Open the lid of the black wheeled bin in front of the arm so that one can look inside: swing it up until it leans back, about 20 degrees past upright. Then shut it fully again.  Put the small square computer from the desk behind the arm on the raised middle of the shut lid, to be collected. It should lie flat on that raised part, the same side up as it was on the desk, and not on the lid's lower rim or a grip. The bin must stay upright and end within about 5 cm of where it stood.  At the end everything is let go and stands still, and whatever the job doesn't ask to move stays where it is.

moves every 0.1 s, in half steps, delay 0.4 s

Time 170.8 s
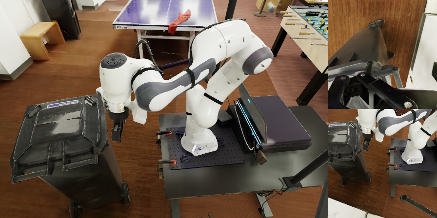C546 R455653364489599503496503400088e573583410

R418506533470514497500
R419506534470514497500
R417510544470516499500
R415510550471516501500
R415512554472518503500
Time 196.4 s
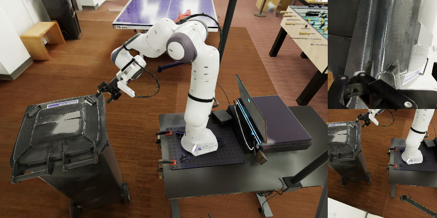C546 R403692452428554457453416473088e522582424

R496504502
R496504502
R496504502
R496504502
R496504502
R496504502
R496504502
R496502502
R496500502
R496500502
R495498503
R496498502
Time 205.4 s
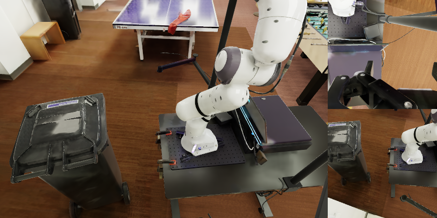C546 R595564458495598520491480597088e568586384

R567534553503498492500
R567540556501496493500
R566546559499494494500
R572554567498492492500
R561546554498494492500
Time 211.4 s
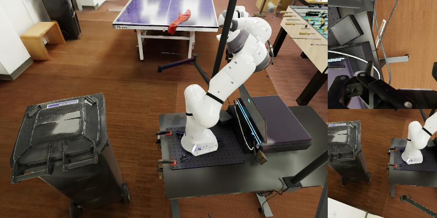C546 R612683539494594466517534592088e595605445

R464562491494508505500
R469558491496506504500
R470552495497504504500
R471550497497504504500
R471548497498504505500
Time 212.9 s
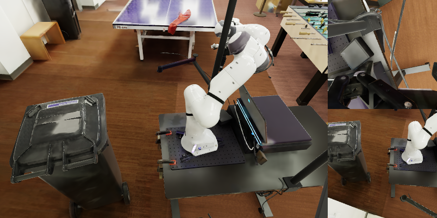C546 R602698534486590458533544584088e597609447

R495510503
hold
R503496501
R503494501
R504494500
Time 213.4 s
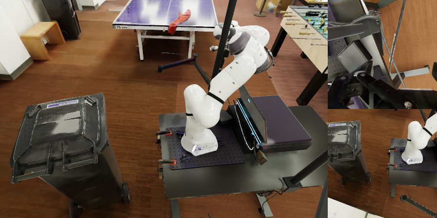C546 R600701534485590459531544584088e598610447

R504494500
R504494500
R504494500
R504494500
R503496501
R502496499
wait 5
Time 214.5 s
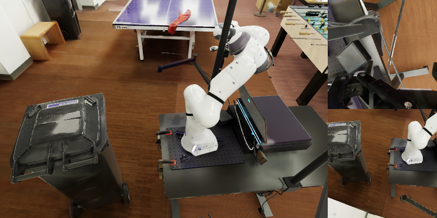C546 R600702534484590459531544584088e598610447

R490522480492506502500
R479544463485512505500
R470566446478518509500
R470560455481516507500
R472566449479516508500
R476568443476516510500
R477572433472516512500
R481558449478512509500
R485558445479510511500
R487558439475508513500
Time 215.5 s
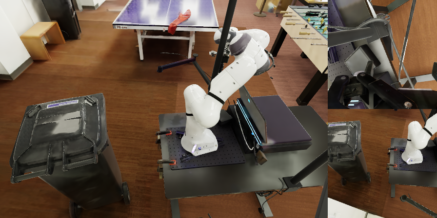C546 R598710526478585452534553578088e600612447

R491562428471508514500
R490550445477508512500
R493552443477506512500
R496552439475504513500
R502552434473502514500
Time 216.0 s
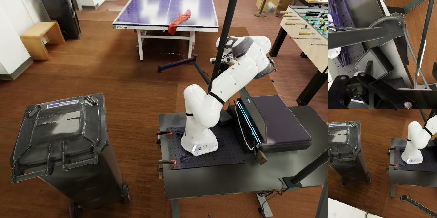C546 R597719515471576442534565568088e603617448

R501546448480500513500
R502544456481500512500
R504538464483498511500
R508534467484498508500
R508532471486496507500
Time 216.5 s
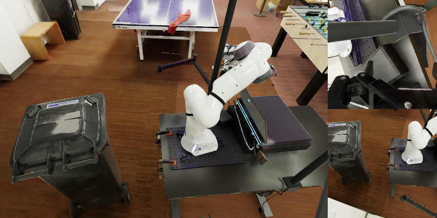C546 R598728503464565432531576557088e607623448

R507530478488496506500
R507526483489494505500
R508526485490494503500
R509524487492494502500
R509524487492494502500
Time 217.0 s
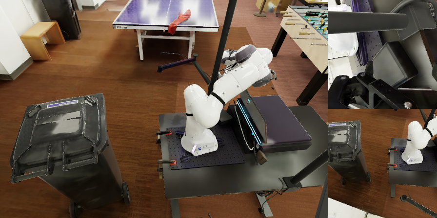C546 R599733495460556427526583549088e610628448

R509524487492494502500
R506522490492496502500
R504520496494496501500
R504518498496496500500
R503516501496494500500
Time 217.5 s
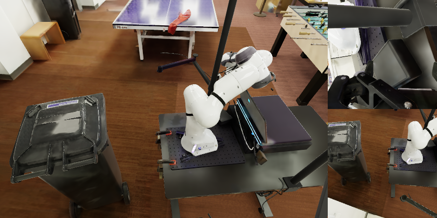C546 R600735492459552425524585546088e610631448

R503514501496494500500
R503514501497494499500
R503514501
R501510502
R503504501
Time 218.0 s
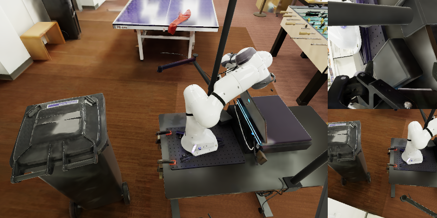C546 R600735491459551424524586545088e611632449

R503500501
hold
hold
hold
hold
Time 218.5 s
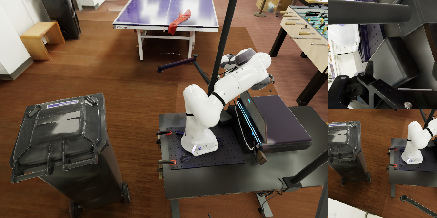C546 R600738491461550423523587544088e611634450

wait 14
Re483480515
Re464462532
Re446446548
R498500505e430438560
R500498509
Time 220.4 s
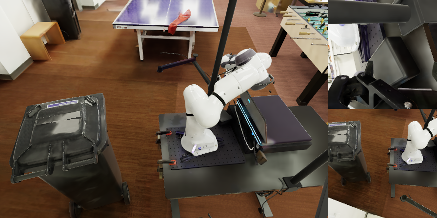C546 R601737491460550423523587544088e610634450

R499496507
hold
R497506495
R498512492500506504500
R497512495500504504500
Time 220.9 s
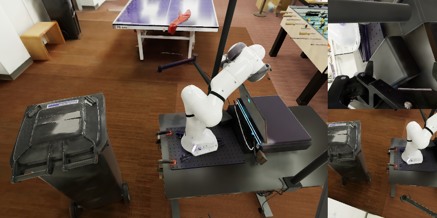C546 R601737490460549422523587544088e604628456

R496508500
R496506504
R495504507
R495504507
R496504506
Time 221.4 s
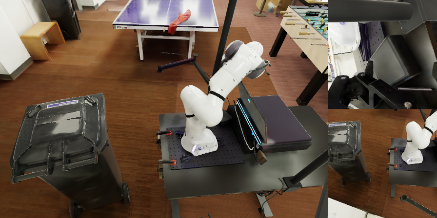C546 R601737490461550423523587544088e601625458

R499502507
R501502506
R504500504
R504500504
R505500502
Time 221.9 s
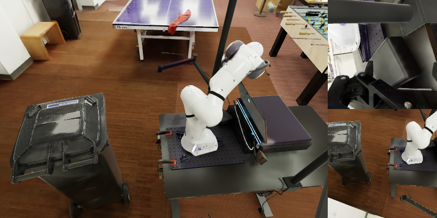C546 R601737490461550423522587545088e601625458

R504500500
hold
hold
hold
hold
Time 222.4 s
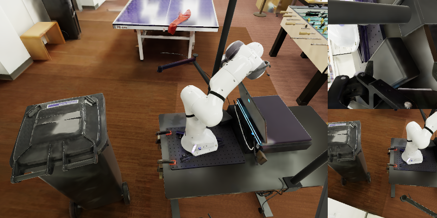C546 R600737491460550423522586545088e602625458

hold
R501516475496498497500
R500536451495496498500
R499534453495496498500
R489534447
R484528450e518490469
R485518445e516478461
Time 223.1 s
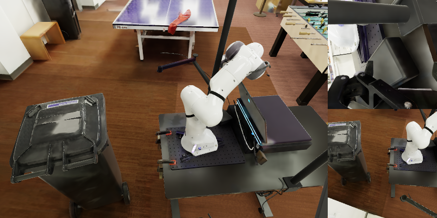C546 R601738490460550423523587545088e602626457

R485512440
R488506441
R492502444
R493496445503496496500
R495492446503494496500
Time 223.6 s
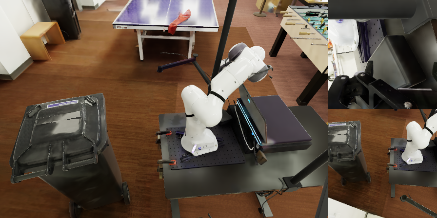C546 R599742483461547421522588542088e605627455

R493492447503492496500
R495490442503492496500
R494490431499492498500e495458464
R493488420497492499500e496458462
R493486411496494500500
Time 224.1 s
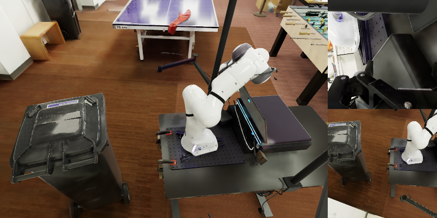C546 R598744476460547421521588542088e607626450

R493486407493494499500
R494484409493494499500
R494482413493494499500
R500500500500500500500
hold
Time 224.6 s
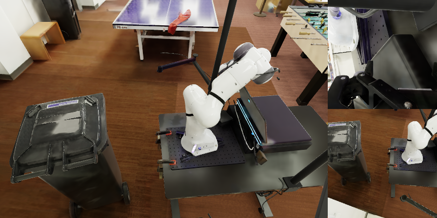C546 R598744472461549422521587544088e608623447

hold
hold
hold
R497492499496496500500
R500482500492492502500
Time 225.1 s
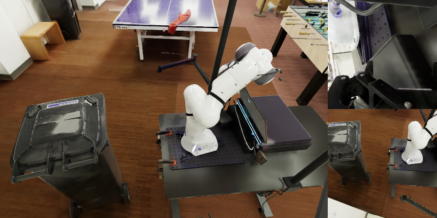C546 R598744470461549422521587545088e608622445

R504484507492492502500
R507490514494494501500
R511498517
R510502511
R511508508
R511510508
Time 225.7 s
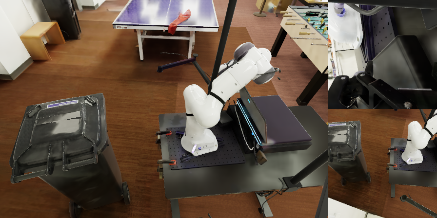C546 R597743470462547420520588543088e608623446

R511510508
R511508504
R510504502
R508502498
R509500495
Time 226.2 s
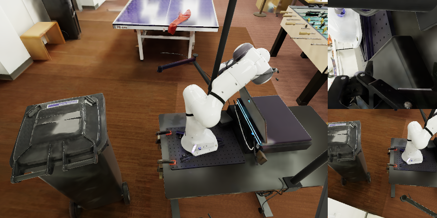C546 R598743474463547420519588543088e608625448

R509500495
R509500495
R507500496
R505500497
R504500498
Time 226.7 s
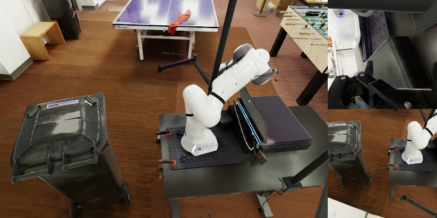C546 R598744475463546420519589542088e608626449

hold
hold
hold
hold
hold
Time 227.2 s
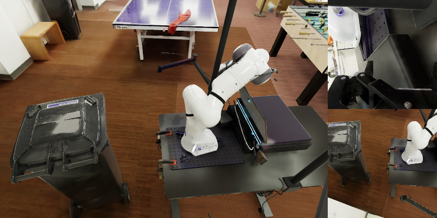C546 R599744474463546419520589541088e608626450

hold
hold
R501496493502488499500
R501496484504476498500
R502492477505466497500
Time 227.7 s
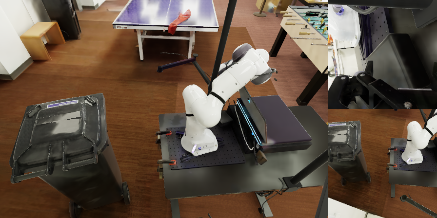C546 R599744474464546419519589542088e608626450

R497488472507460496500
R494486471507470496500
R492488471507482496500
R491492469508492498500
R491496469506498499500
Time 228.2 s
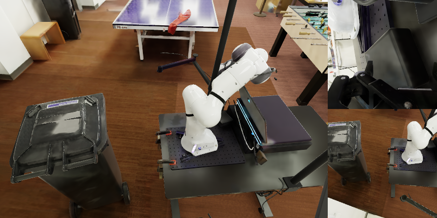C546 R601744473472546416514589544088e607626450

R490498467506500499500
R490500467506502499500
R488498459
R487498453502504499500
R484496447
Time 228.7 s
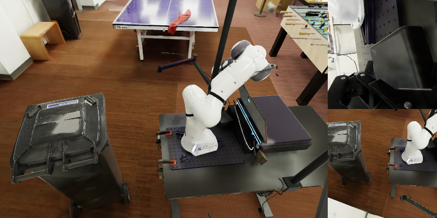C546 R600743470481547414510588546088e605622450

R484494441500506500500
R483492435498506501500
R482492429496506502500
R479490428496506500500
R478488430496506500500
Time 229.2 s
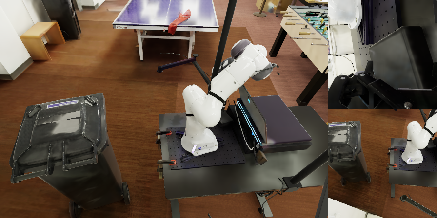C546 R600743469481549415511587548088e604620449

R478488435496506500500
R476486436494506501500
R475486434494506501500
R474488435494506501500
R474490439494506501500
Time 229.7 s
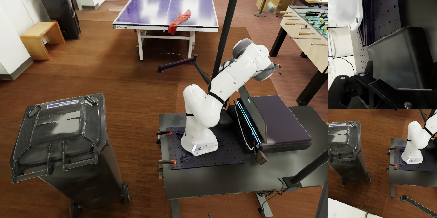C546 R600743466479550416511587549088e605618446

R476490443494504501500
R476492447494504501500
R476494449494504501500
R476494449494506501500
R476496449494506501500
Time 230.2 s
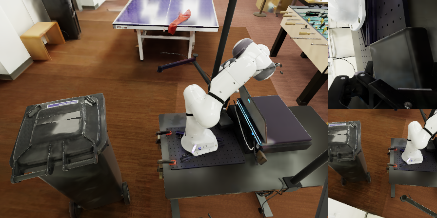C546 R600742463479550416512587548088e604616445

R476496449494506501500
R476496449494506501500
R476496449495506503500
R476496449495506503500
R475496446495506503500
R473494442495506503500
R472494440495506503500
R472492436496506500500
R472494440496506502500
R471496443496504502500
R472498449496504502500
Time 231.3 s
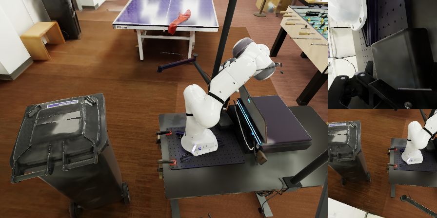C546 R600741463479550416512587548088e604616444

R475498455496504502500
R476498456
R476498458
R476498458
R476498458
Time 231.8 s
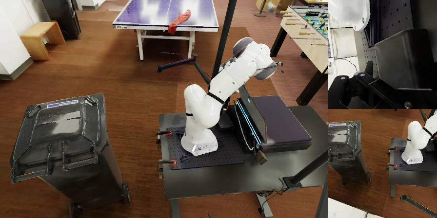C546 R600741460479549416512587548088e604615443

R476500458
R476500458
R483498475494504501500
R489498488494504501500
R491498496492504502500
R493502504492504502500
R492504511494504501500
R494506514495506503500
R493512517496506502500
R492514520498506501500
R489516519498506501500
R488516517
R489516514
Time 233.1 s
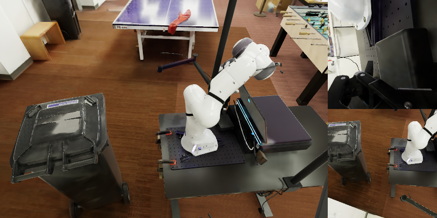C546 R600741461479547414511588546088e604616445

R490512512
R488510508
R489506505
R488506504
R488504504
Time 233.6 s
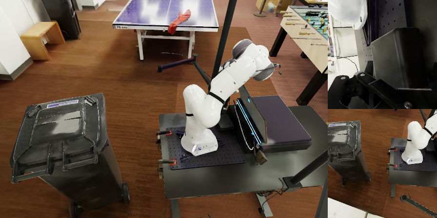C546 R601742463479547414511588545088e605619446

R488504504
R488504504
R490502503
R490500503
R495500503
R496498502
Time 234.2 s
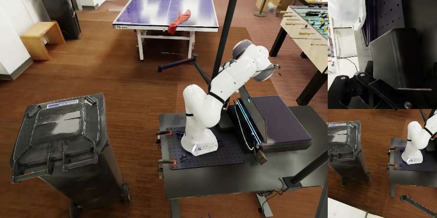C546 R601743464478547414511589545088e605620447

hold
hold
hold
R503502492
R504506487498500501500
